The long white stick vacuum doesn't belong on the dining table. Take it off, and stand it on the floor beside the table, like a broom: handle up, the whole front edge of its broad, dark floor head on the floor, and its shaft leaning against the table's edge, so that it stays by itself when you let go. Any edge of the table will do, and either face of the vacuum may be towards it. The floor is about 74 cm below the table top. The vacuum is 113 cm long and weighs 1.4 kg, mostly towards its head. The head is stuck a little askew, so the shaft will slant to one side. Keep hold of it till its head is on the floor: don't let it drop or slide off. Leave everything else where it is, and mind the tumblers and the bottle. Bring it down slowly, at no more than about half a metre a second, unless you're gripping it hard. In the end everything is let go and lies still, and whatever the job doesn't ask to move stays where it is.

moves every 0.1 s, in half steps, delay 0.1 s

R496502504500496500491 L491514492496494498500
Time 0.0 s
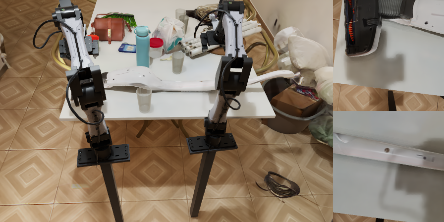C547 R554656489492590542599501517094 L419655468493589544598499518094

R493506507500492500491 L482528486495490497500
R486512515501486499494 L469548474489482494500
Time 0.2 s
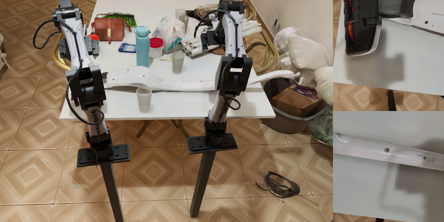C547 R554656489492590542599501517089 L419656467493590543598499519094

R479516521501478499500 L461556465489474491500
R474520525503476500500 L461550462492474494500
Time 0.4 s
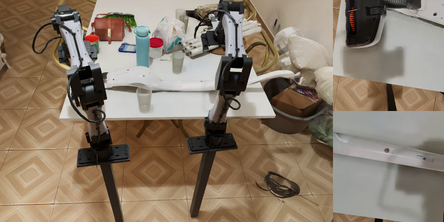C547 R554657490492590542598500519087 L416662465493592537597498524094

R469520528504472502500 L465548461493472493500
R466520528504470502500 L468546459495472494500
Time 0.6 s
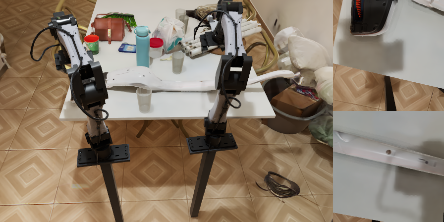C547 R553659491491591541597499523087 L413668462493595532595496531094

R464518529504470502500 L470546457495472494500
R463520530505468503500 L470550454493470493500
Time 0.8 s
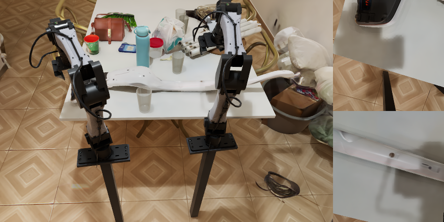C547 R551660492489591541596499528087 L411671460493595529593495536094

R463522528505468503500 L472552453493470493500
R463520525505468503500 L473552455493470493500
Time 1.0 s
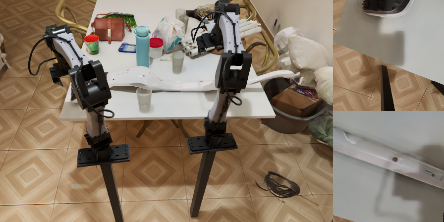C547 R549662495486590541594499535087 L407678455494597524589494545094

R462518526505468503500 L476552455493472493500
R459520526507468502500 L477554453492470494500
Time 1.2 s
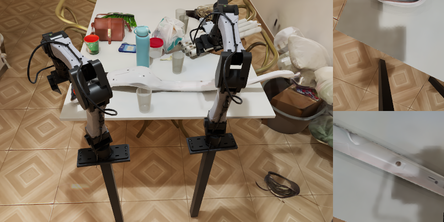C547 R547663496483590540591498541087 L405684451496598520585493552094

R460522525505468503500 L478552455492472494500
R459524523505468503500 L480554454490470495500
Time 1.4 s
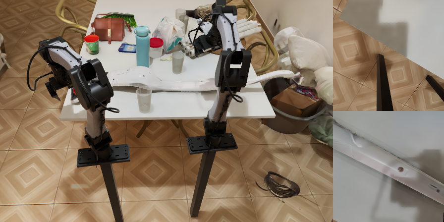C547 R546664497482590540589498546087 L404688448497598518582493557094

R460522525505468503500 L477556453489470494500
R461522522505468503500 L479558452488470492500
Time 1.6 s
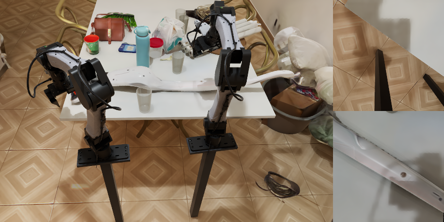C547 R543666499479590539585497553087 L402694444499599514576492564094

R459522520507468505500 L477562451485470492500
R458524519507468505500 L477570451481470490500
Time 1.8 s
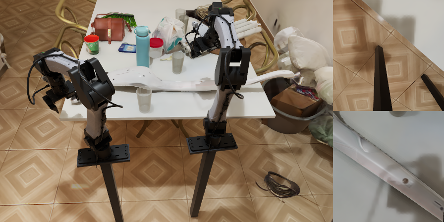C547 R541668500476589538581497558087 L400699440500599511571492570094

R457524517507468505500 L479570449481472490500
R457524517507468505500 L477568448481470490500
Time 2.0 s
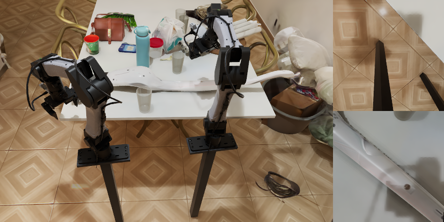C547 R539670501474589538577496563087 L398705436502600507566494575094

R457526517507468505500 L479568446479470492500
R458526516507468505500 L480566448479472492500
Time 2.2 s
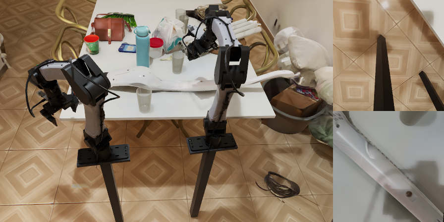C547 R537672502471589537573495568087 L397710433504600503560495580094

R457528515505468506500 L483570445478472490500
R455528513505468506500 L485570441476472492500
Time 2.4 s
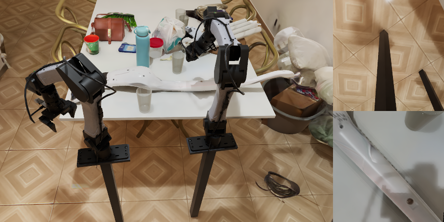C547 R535673503470588536570495571087 L395715430506600500555497583094

R457528512505468506500 L485566441476472492500
R456528510505468506500 L488566438476474492500
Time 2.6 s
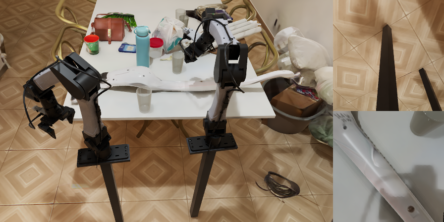C547 R533676504467588534564494577087 L394722425509599494548501588094

R456530507505468506500 L488566438475474490500
R456530507505468506500 L492566437475474490500
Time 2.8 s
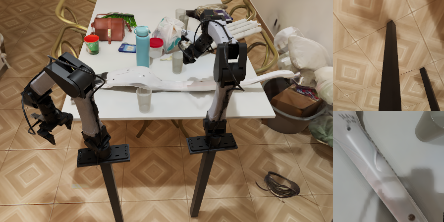C547 R531678504465588533560494580087 L392726422511599491543503590094

R456532505505468506500 L497566436474476491500
R456534505505468506500 L500566433474476491500
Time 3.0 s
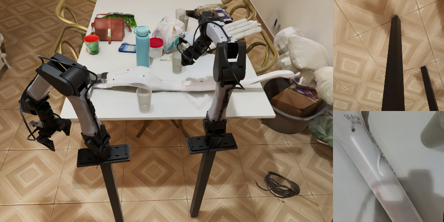C547 R528681505462587531553493584087 L391733417515598486536508593094

R454534503504468507500 L501564435474476491500
R453534502504468507500 L504564432474476491500
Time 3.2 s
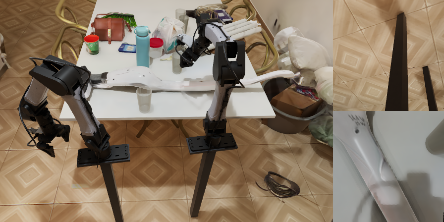C547 R526683505460587530548492587087 L390739413518597482531512594094

R455534500504468507500 L507564430474476491500
R455534497504468507500 L510560430475476493500
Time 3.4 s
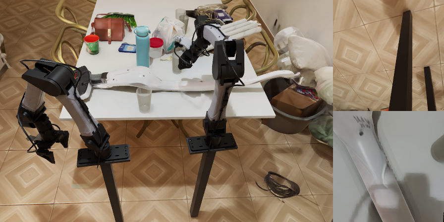C547 R524686506458587528542492590087 L390744408521595478525516595094

R455536495504468507500 L512562430475476493500
R455538492504466507500 L514562429475476493500
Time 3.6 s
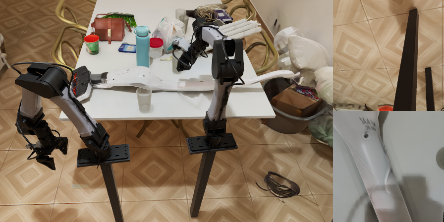C547 R522688506456586526536491593087 L389750404523594475519520596094

R455538492502468509500 L518560430475478493500
R457538490504468510500 L520558429475476493500
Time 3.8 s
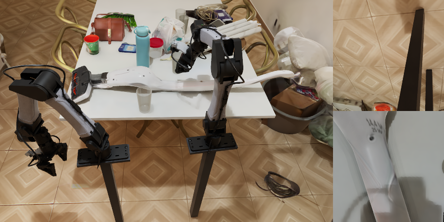C547 R519691505455586523530490595087 L390755399526593473513525596094

R455538489504468510500 L517558429475476496500
R457538488504468510500 L518556430475476496500
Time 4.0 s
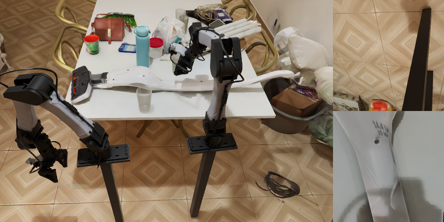C547 R517694505453585521524490597087 L391761394529591470507529595094

R455536486504468510500 L515554430476476497500
R457536485502468511500 L511554428476474500500
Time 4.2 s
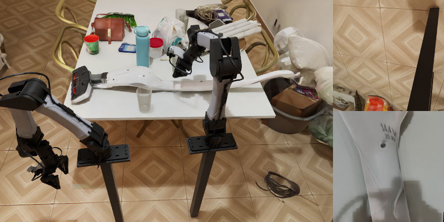C547 R515697504451585519518489598087 L393766389532589468501533594094

R460536482501470510500 L510552430477474502500
R464528484501476510500 L517554429476474500500
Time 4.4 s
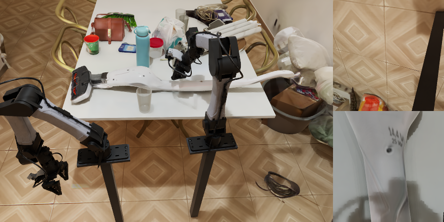C547 R513700504449584516512488599087 L394771384533588467494537593094

R470522484501480510500 L522554429476474500500
R474516486500482508500 L525552432476474500500
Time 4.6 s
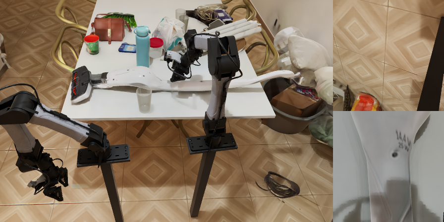C547 R512702503448584515508488599087 L394774381534588466489540591094

R478512487498486507500 L531548435479474500500
R481510488497490508500 L530542441479476500500
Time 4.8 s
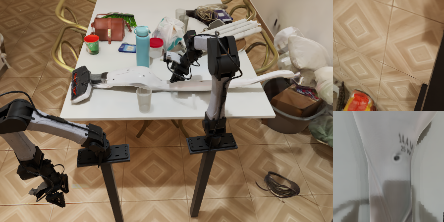C547 R511703503447583514504486599087 L396781375536586465480544588094

R482508486495492507500 L528536448480480499500
R484506485495492507500 L527528455482482498500
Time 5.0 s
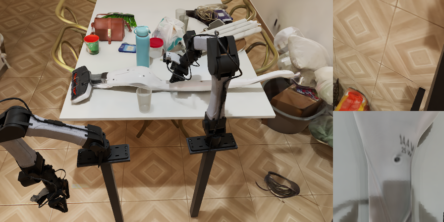C547 R511703503447583514503486599087 L398784371537586464473547584094

R485506486495492507500 L523522463485486498500
R485506486495494507500 L524516470488488495500
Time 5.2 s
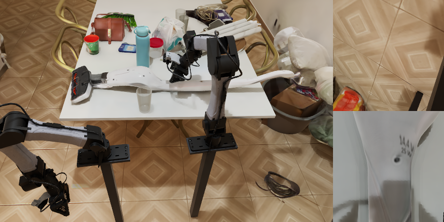C547 R510703503446583514503485599087 L399787368537585463469549582094

R487506488494494505500 L527512476489490494500
R492506491496496504500 L528510480491492492500
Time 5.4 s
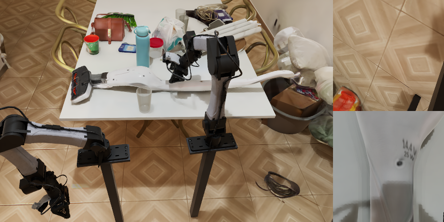C547 R510703502445582512502486599087 L400789366537585463466550580094

R496502496 L529510482491492492500
L529510482492492491500
